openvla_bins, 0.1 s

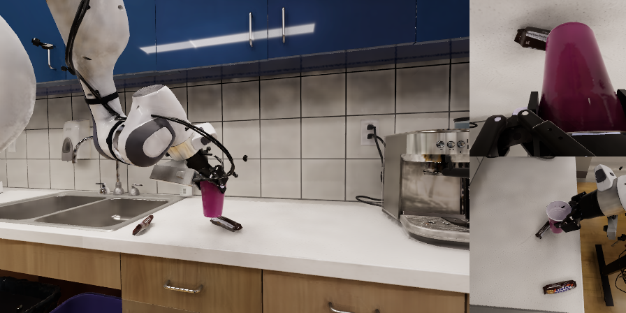R -68 100 700, 34 70 63, -86 -4 51, 80. Camera 444, -1 -100 -3

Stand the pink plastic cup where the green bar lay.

110 131 127 128 127 127 235
